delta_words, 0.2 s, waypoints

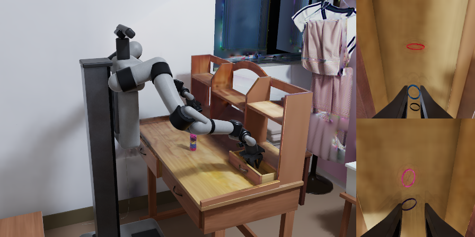R 355 807 1547, 23 97 9, 90 -25 36, 24. L 102 780 2145, 23 97 10, -90 25 -36, 12. Camera 831, 0 34 94, 100 0 0

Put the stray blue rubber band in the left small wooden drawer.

R right 0 L right 9 down 21 near 1 tipaway 0 close 12
